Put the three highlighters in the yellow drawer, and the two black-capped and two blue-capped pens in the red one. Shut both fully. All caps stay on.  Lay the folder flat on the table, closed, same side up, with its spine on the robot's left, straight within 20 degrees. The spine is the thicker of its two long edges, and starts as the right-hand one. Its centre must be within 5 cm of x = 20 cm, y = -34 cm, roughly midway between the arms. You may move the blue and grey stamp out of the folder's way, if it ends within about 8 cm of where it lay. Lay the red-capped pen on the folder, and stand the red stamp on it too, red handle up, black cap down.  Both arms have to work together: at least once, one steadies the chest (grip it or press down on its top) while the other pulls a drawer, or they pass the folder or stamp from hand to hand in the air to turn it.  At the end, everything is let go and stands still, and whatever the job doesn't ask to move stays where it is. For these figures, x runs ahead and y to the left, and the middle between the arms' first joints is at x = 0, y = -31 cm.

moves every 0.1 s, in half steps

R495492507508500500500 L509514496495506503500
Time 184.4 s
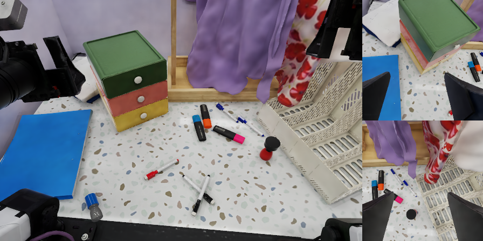C548 R578560353501542591600500499088 L440572341504530595599487500087

R489484516518500499500 L516526491490510508500
R456502518526490501460 L550556485481530515460
R426512517535484500460 L583582479474548522460
R388530520536474503469 L617618473466564528460
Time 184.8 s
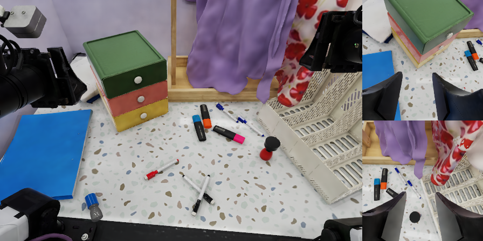C548 R570568354494539592600499507048 L448578338515537592599492487046

R369538528538468505495 L636640468459574533483
R363544546537468509500 L641646465461580535488
R363550556533470510500 L639636465465580534500
R369542569533474510500 L637634463467580533500
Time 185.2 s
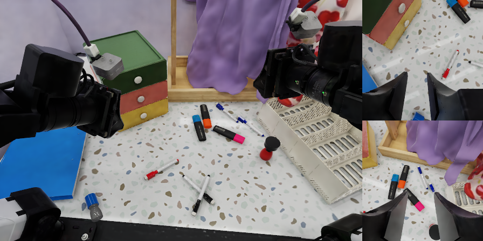C548 R550582356476533591596498526045 L464599333535560572589502455033

R372532576532476512500 L640634459468582531500
R377534583528478511500 L627628461470574529500
R376538585527478509500 L611620462471564527500
R387542583521480506500 L582580473481546517500
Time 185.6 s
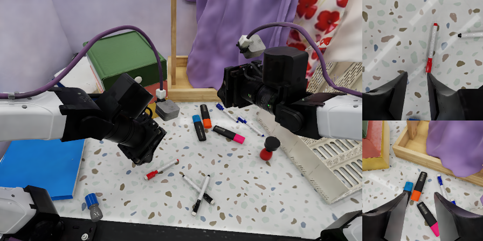C548 R529601367463532587592498540045 L481626324537585537564505424033

R395540580517480505500 L565534488491534504500
R420500568519486508500 L550494503501520492500
R438464562522490510500 L539478507506514489500
R458440541524492513500 L530480502506510491500
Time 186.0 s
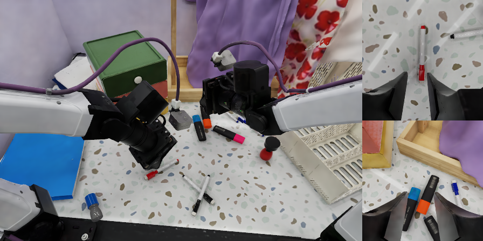C548 R520613374458534584589497546045 L485629324538587532558504419033

R470436529522494510500 L525484499503510493500
R478448520517496507500 L523484498503508493500
R480456519515496507500 L520484502503506493500
R483458517513498507500 L518486501501506492500
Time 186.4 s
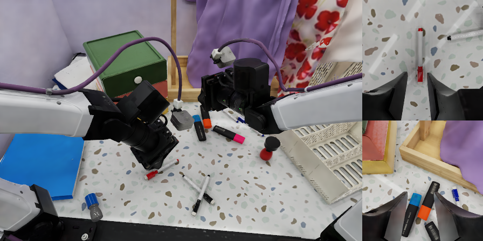C548 R519611375457531585589497546045 L487629324540586531556504418033

R481458517513498507500 L514490501501504494500
R485464515511498504500 L508494500
R490476510507498503500
R497492504
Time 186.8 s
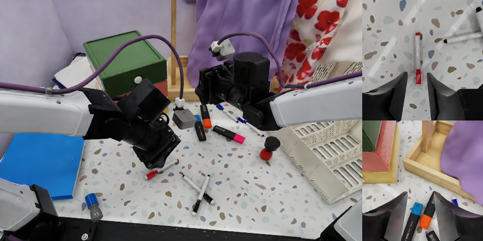C548 R516605377455524586588497547045 L488628324542585531555503417033

hold
R502506498
R502506498
R502506498
R502504498
R502504498
R502504498
R502504498
R502504498
R502504498
R502504498
R502504498
R500504498
R500504498
R500504498
R502504498
R502504498 L510500510505500495500
R500504498 L523498519508498489500
R500504498 L527522521508498491500
